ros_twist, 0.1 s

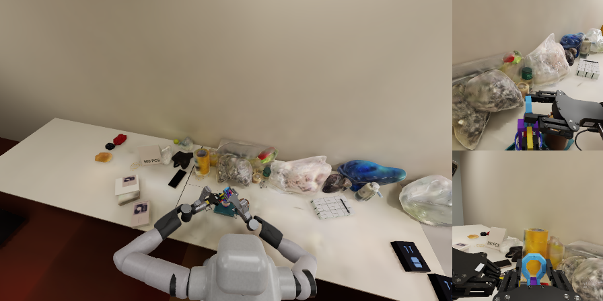R 486 47 255, 78 60 17, 61 -80 2, 38. L 463 88 224, 57 -73 -37, -79 -62 1, 9. Camera -42 72 1269, 65 -1 -76, 0 -100 2

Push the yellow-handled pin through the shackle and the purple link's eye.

right_twist: {linear: {x: 0.000, y: 0.000, z: 0.000}, angular: {x: 0.00, y: 0.00, z: 0.00}}
right_gripper: {position: 0.027}
left_twist: {linear: {x: 0.018, y: -0.023, z: 0.000}, angular: {x: 0.00, y: 0.00, z: 0.00}}
left_gripper: {position: 0.000}
